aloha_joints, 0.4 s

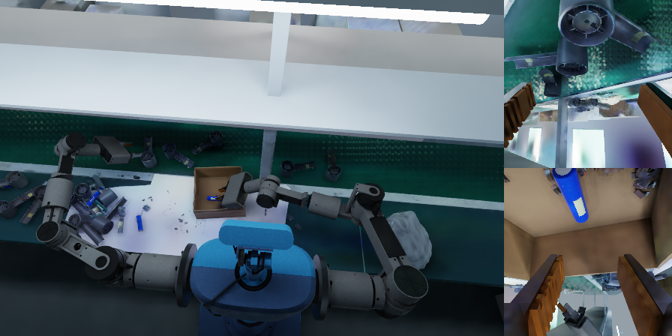R joints -10 105 -61 -96 -42 -6, 378 164 103, 13 70 -70, -99 17 -1, 32. L joints -4 20 -59 -127 66 -121, 539 562 143, 55 -47 -69, 66 75 2, 68. Camera -178 -2 1203, 54 4 -84, 9 -100 1
[-0.074, 0.357, -1.034, -2.215, 1.150, -2.113, 0.99, -0.173, 1.830, -1.070, -1.677, -0.738, -0.100, 0.46]

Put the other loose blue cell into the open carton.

[-0.074, 0.357, -1.034, -2.215, 1.150, -2.113, 1.00, -0.014, 1.747, -1.178, -1.547, -0.777, -0.065, 1.00]
